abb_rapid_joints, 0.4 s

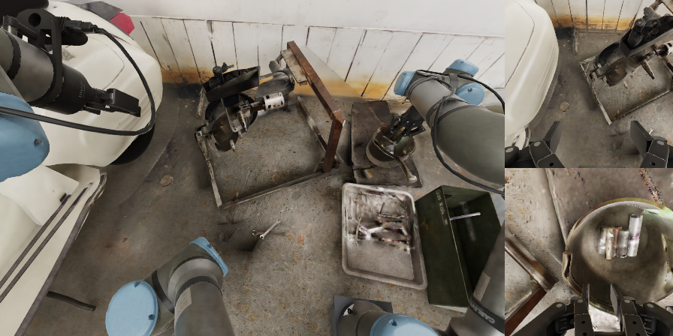R joints -102 -144 -59 -82 103 0, 703 -503 177, -19 26 -95, -26 -94 -21, 31. L joints -46 -53 -110 -85 72 41, 372 340 617, 49 2 -87, 0 -100 -2, 88. Camera 73 0 939, 49 10 -87, 11 -99 -5
T_ROB_R: MoveAbsJ [-101.9,-143.8,-59.3,-82.2,103.4,0.0], vmax, fine, tool0;
T_ROB_R: g_MoveTo 31.5;
T_ROB_L: MoveAbsJ [-45.5,-53.2,-109.7,-85.3,72.1,40.7], vmax, fine, tool0;
T_ROB_L: g_MoveTo 87.6;

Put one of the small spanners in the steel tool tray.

T_ROB_R: MoveAbsJ [-98.4,-137.4,-71.6,-75.0,102.6,10.1], vmax, fine, tool0;
T_ROB_R: g_MoveTo 31.0;
